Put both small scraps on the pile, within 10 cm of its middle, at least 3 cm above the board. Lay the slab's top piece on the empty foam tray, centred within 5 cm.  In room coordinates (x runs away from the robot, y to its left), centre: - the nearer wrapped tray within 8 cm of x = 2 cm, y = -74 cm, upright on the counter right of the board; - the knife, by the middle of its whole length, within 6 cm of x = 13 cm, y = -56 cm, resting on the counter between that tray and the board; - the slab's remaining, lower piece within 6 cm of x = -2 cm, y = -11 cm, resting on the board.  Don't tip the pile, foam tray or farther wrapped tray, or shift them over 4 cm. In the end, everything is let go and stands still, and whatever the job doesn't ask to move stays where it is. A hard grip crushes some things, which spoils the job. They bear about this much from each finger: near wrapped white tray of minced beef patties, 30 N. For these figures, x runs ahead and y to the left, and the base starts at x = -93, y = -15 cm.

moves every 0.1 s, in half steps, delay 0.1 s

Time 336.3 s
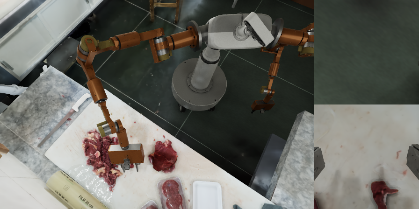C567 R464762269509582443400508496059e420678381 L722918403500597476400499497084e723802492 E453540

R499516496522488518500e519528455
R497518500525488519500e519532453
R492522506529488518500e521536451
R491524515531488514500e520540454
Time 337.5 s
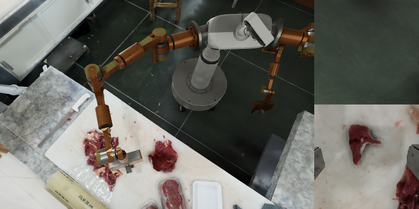C567 R460772280500600497404499471059e429698360 L722918403500597476400499497084e723802492 E453540

R499504506e502506496
hold
hold
hold
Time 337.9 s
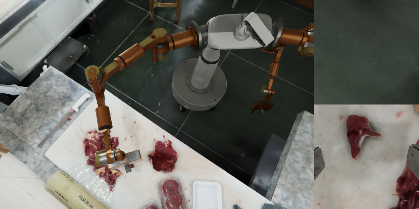C567 R459772281499600500404499471059e429700359 L722918403500597476400499497084e723802492 E453540

hold
hold
R502524499e499508498
R502572496e501522494
R502582496e502524493
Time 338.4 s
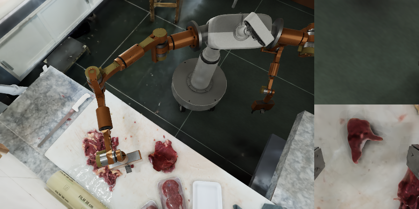C567 R459776280500600499404500471059e429701359 L722918403500597476400499497084e723802492 E453540

R500544500e500514497
R500510500
hold
hold
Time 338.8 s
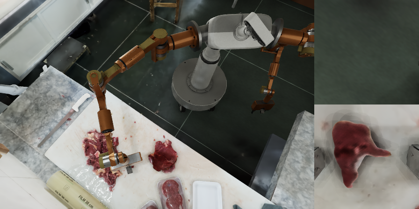C567 R459784280499600500404499471059e430704358 L722918403500597476400499497084e723802492 E453540

hold
R500502500500500500460
R500504500500500500460
R498506501500500500461
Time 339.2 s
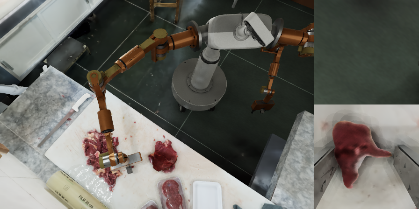C567 R459784280499600500404499471032e430704358 L722918403500597476400499497084e723802492 E453540

R500504500500500500469
R500502500499500498469
R500500500499500498469
hold
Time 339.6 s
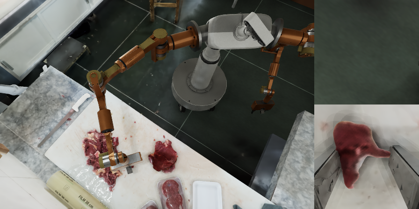C567 R459785280500600499404500471032e429704359 L722918403500597476400499497084e723802492 E453540

hold
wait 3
R489476499501504502490e500492503
R459414499498516504490e493472513
R426346509496530505490e483452531
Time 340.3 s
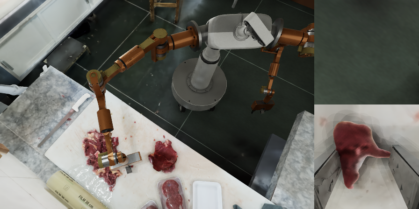C567 R456778281498600500403498475032e428701361 L722918403500597476400499497084e723802492 E453540

R409306530497540502490e477444543
R409308549498542497490e474448548
R424342558500536493490e477458545
R454400545501524494490e486474531
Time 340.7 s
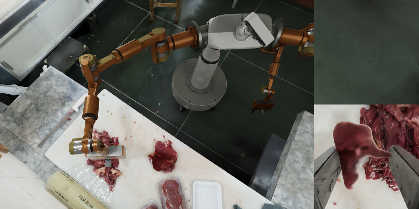C567 R438740289500600499400500503032e425692367 L722918403500597476400499497084e723802492 E453540

R483460521499510498490e494490512
R496492505
hold
hold
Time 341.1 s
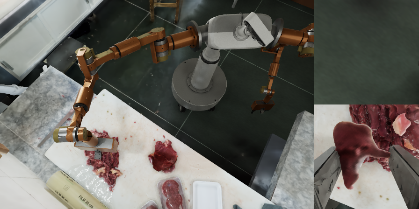C567 R435735292500600499400500508032e422691372 L722918403500597476400499497084e723802492 E453540

hold
R475532507500510500490e487514513
R418602531500536500490e454544551
R378654558502554499490e432566583
R405624557502542499490e447552573
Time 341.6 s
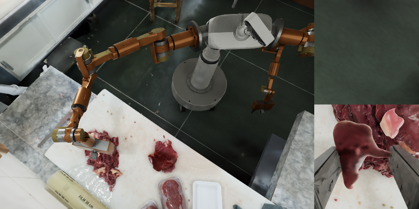C567 R422753296500600499405500531032e417696377 L723918403500597476400499496084e723802492 E453540

R455558534503518500490e475524537
R490510507
hold
hold
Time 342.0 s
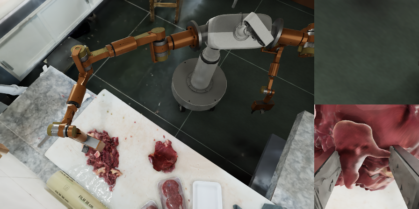C567 R414761302500600500408500539032e411701385 L722918402500597476400499497084e723802491 E453540

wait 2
R502498499500500500524
R502496499500500500524
R502486499498500501516
R502476499
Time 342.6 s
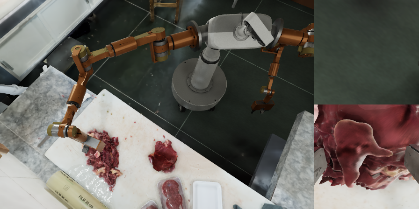C567 R414760303499600501408499539056e411701385 L722918403500597476400499497084e723802492 E453540

R502474499
R500486500
R500496500
hold
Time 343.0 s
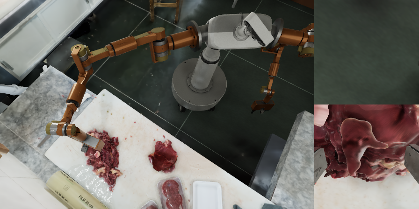C567 R414757303499600500408499539056e412700385 L722918403500597476400499497084e723802492 E453540

hold
R506498495e504498495
R525496486500500503500e506496488
R553496477498500507500e512492480
R578498470496500511500e516490472
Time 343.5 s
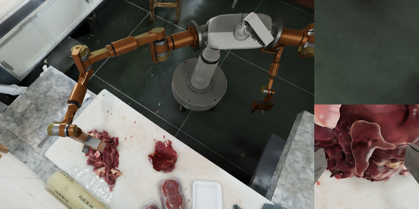C567 R419756300497600499408497540056e413699382 L722918403500597476400499497084e723802492 E453540

R600498466493498513500e521488466
R620502465491496512500e527488459
R636508473490496510500e532490453
R652516483489496511500e536492449
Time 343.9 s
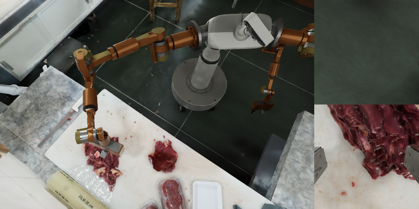C567 R444757293488599493408492539056e419697374 L722918403500597476400499497084e723802492 E453540

R659520496487494510500e540494447
R661526509488494504500e542496447
R661532525488492501500e544498448
R655534540490492500500e545502450
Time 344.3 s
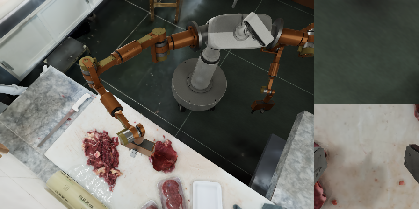C567 R474761294485598484408492538056e426696365 L722918403500597476400499497084e723802492 E453540

R639534549490492497500e543504454
R623532554494492495500e538506461
R604530556495494494500e534508466
R583526552495494494500e529508472
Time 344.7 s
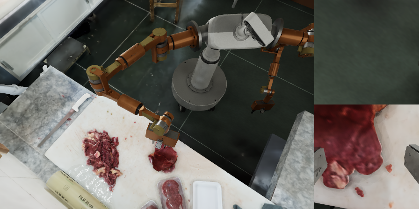C567 R505769306489597477406497534056e434697355 L722918403500597476400499497084e723802492 E453540

R556518540498496497500e521506481
R533510523e513502487
R512502509e505500496
hold
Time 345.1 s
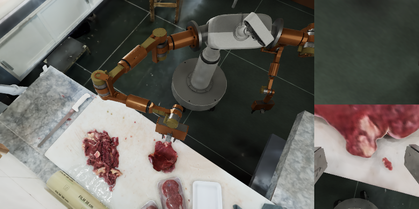C567 R513771312491597476405499532056e438698351 L722918403500597476400499497084e723802492 E453540

hold
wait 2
R504526499e500510497
R513574497499502498500e510526487
R516582501e512528486
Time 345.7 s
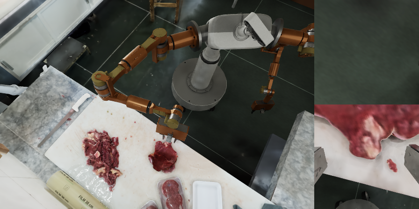C567 R514777311492596475406501533056e439700351 L722918403500597476400499497084e723802492 E453540

R505544504e507516492
R500510503
hold
hold
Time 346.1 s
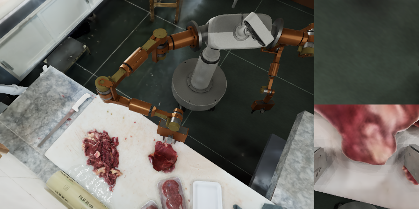C567 R515784312491597476405499533056e440702349 L722918403500597476400499497084e723802492 E453540

hold
R502500499500500500465
R502500499500500500465
R502500499500500500483
R500500500500498500483
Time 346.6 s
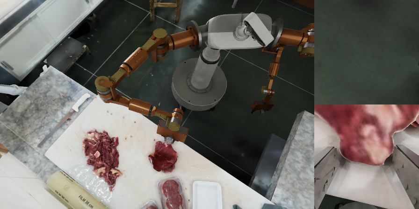C567 R514784312491596475406500533037e440702349 L722918403500597476400499497084e723802492 E453540

R500500500500498500483
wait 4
R501464494e501486502
R503384490500502500490e503458508
R502324496e503436513
R501350504499500498490e503446513
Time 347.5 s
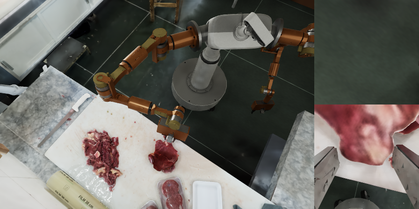C567 R515764312491597476405499533037e440697350 L722918403500597476400499497084e723802492 E453540

R501430504e501474507
R502484499
hold
hold
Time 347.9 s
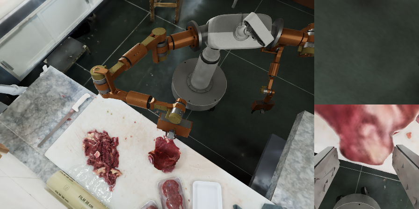C567 R515755312491597476405499531037e440692352 L722918403500597476400499497084e723802492 E453540

hold
hold
R500498497e502498499
R507498489500496500490e505498496
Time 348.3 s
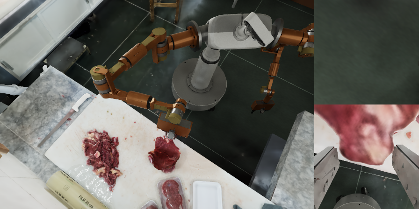C567 R515755312491597476405499532037e441692351 L722918403500597476400499497084e723802492 E453540

R517498477502488499490e513498490
R524500466504482499490e517500487
R530500457504478499490e524498482
R534500449503474498490e528498481
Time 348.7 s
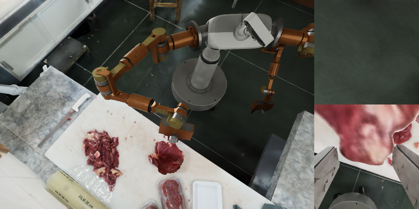C567 R518755306494597478402499522037e444692349 L722918403500597476400499497084e723802492 E453540

R537500441503470498490e531500478
R539502437502468499490e536500477
R538504435502468499490e537500476
R537504431500468497490e538500478
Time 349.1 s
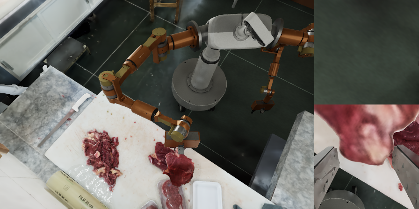C567 R527756292501598479400500495037e451692344 L722918403500597476400499497084e723802492 E453540

R536504432499468498490e537502479
R531504436497470500490e537502479
R528504438497472500490e537502482
R524504443497474500490e533502484
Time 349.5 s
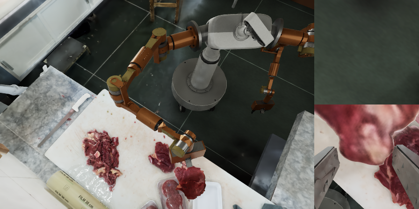C567 R533757277507597478404501472037e459692340 L722918403500597476400499497084e723802492 E453540

R522504450497478500490e529502485
R517504459496482501490e523502490
R511504471496486501490e515502493
R507502482497492500490e508500497
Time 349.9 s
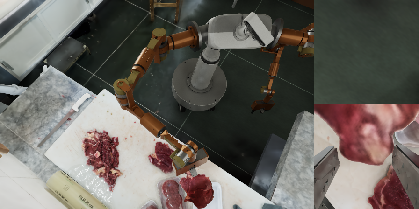C567 R537757269510597477409499459037e464693338 L722918403500597476400499497084e723802492 E453540

R502500493e504500499
hold
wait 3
R504504495502498499490e508502497
R511516479502490499490e520508490
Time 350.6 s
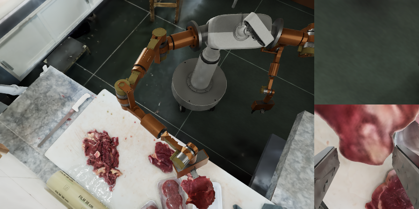C567 R537758267510597477410500457037e466694336 L722918403500597476400499497084e723802492 E453540

R523532462502482499490e538518481
R532548450503476500490e554526476
R534558443501474502490e560532473
R533562444500474500490e560534476
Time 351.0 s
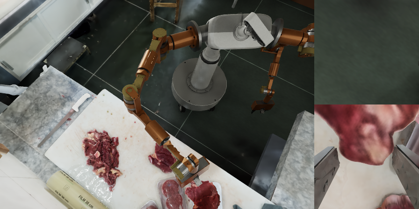C567 R542765258513597479417500444037e472697334 L722918403500597476400499497084e723802492 E453540

R526560452499476498490e554534481
R519552462497482500490e542528485
R511532479498488501490e527518492
R505512494e513508497
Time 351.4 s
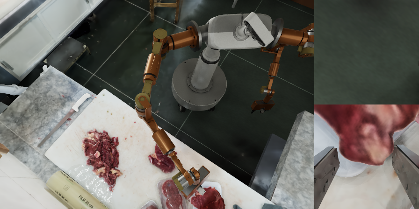C567 R547777249517597481428499431037e482704330 L722918403500597476400499497084e723802492 E453540

hold
hold
hold
hold
R500498500500500500540
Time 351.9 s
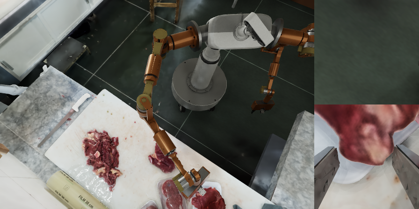C567 R547777249517597481428499431037e484704329 L722918403500597476400499497084e723802492 E453540

R500496500500500500540
R500486500500500500532
R500476500500500500508
R500470500
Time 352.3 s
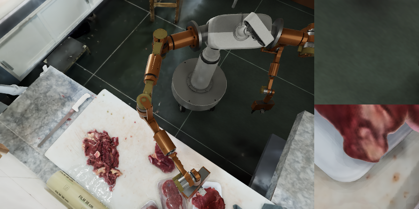C567 R547775249517597481428499431084e484703330 L722918403500597476400499497084e723802492 E453540

R500470500
R500468500
R500472500
R500484500
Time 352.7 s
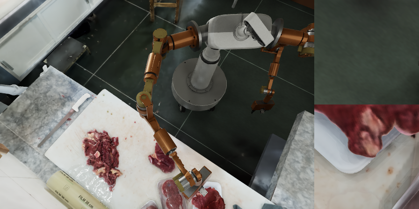C567 R547770249517597481428499431084e484701330 L722918403500597476400499497084e723802492 E453540

R500494500
R500498500
hold
R495496509502502499500e491498502
R479490529503508500500e466492509
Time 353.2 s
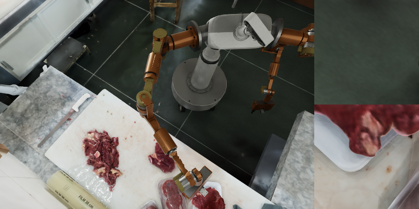C567 R547768249517597481428500431084e482699331 L722918403500597476400499497084e723802492 E453540

R459484552505514504500e441484515
R447482566508518504500e429482522
R449486565508516504500e434484523
R464492545504510502500e455490517
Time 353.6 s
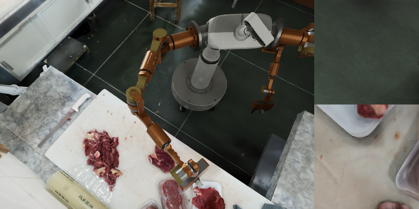C567 R541765260514598484421502438084e474697333 L722918403500597476400499497084e723802492 E453540

R483496518e480496507
R497498502
hold
hold
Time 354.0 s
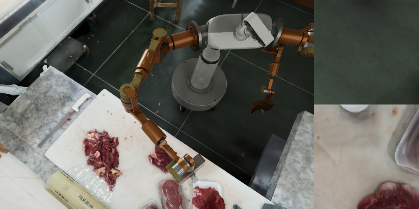C567 R537764264513598485419502441084e467696335 L722918403500597476400499497084e723802492 E453540

hold
R491502507501504502500e492498503
R469508532504510502500e469500512
R445516563508518504500e438502525
R420522589512526506500e415506537
R408526611515530506500e404508549
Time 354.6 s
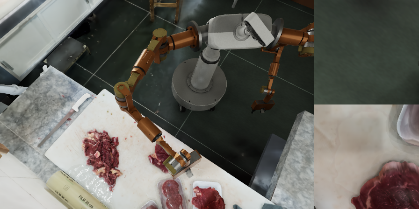C567 R530767273510599488414502450084e460696338 L722918403500597476400499497084e723802492 E453540

R404530624515532506500e399508559
R407530629513532507500e401508565
R418526620510528507500e416510562
R439518595508520507500e438508550
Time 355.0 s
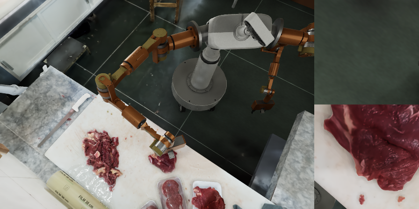C567 R508774302502600497403501474084e439698351 L722918403500597476400499497084e723802492 E453540

R462510562505512504500e463506534
R484504522e485502514
R498500504
R500500500
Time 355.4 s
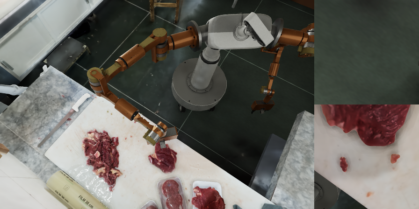C567 R502775311500600500402500479084e432699357 L722918402500597476400499497084e723802492 E453540

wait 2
R501518492e505504494
R500554474e512516486
R498564474e511520484
R499536488e507512492
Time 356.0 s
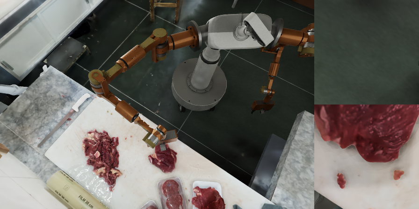C567 R502783307501600500402501480084e433701355 L722918403500597476400499497084e723802492 E453540

R500508497
hold
hold
hold
R500500500498502501473
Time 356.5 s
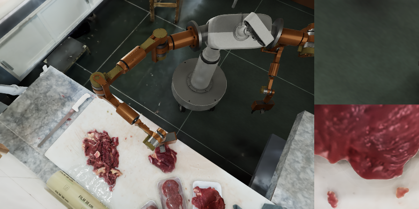C567 R502785307500600501402500480084e434702355 L722918403500597476400499497084e723802492 E453540

R500500500498502501473
R500498500500500500483
R500500500500500500484
R500500500500500500484
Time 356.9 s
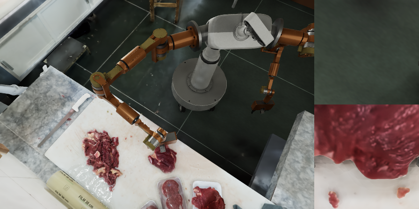C567 R502785307500600500402500480074e433702355 L722918403500597476400499497084e723802492 E453540

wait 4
R472490516e479492522
R419474555498500501490e434480574
R389468588e405482613
R415476580e422494599
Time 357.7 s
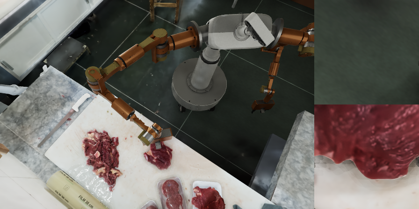C567 R493782314499600499402499479074e427700362 L723918404500597476400499496084e723802492 E453540

R464488538e466500548
R494496505
hold
hold
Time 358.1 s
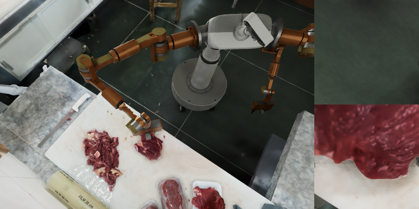C567 R483780323499600500402499481074e417700376 L722918402500597476400499497084e723802492 E453540

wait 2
R464502523e475506537
R407514572e437524608
R405522586e433534622
R455512547e467522565
R492500509
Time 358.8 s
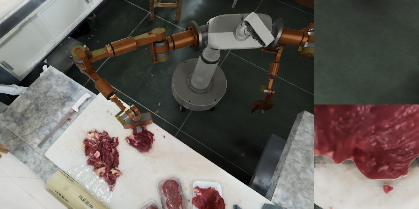C567 R468784336499600500402499481073e409704390 L722918403500597477400499497084e723802492 E453540

hold
hold
hold
hold
R500498497502500499514
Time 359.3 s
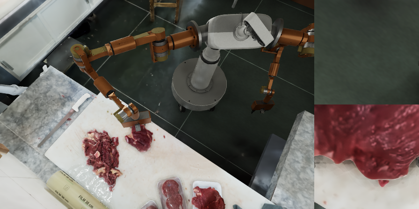C567 R469783336499600500402499481073e408704392 L722918403500597476400499497084e723802492 E453540

R502498499502500499511
R500486500
R500474500
R502470499
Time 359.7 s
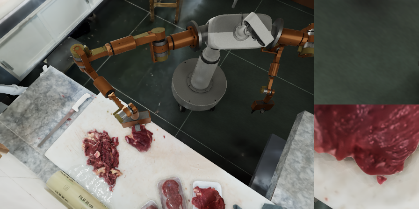C567 R469781335499600500402499480085e408704392 L722918403500597476400499497084e723802492 E453540

R502472499
R502472499
R502474499
R502486499
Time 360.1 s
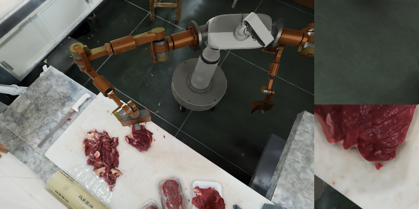C567 R469775335499600500402499480085e408704392 L722918403500597476400499497084e723802492 E453540

R500496497
hold
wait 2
R500496490e504498495
R500486464496500501500e508492481
